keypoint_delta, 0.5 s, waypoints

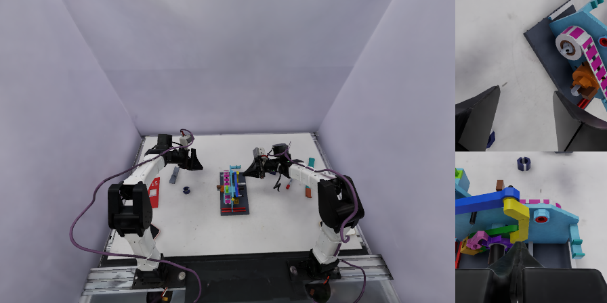R 80 730 438, -98 20 -5, -5 2 100, 0. L -151 737 489, 72 59 38, 69 -49 -53, 60. Camera 878, 0 79 62, 100 0 0

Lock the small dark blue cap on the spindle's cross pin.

L483464487444558546431559423
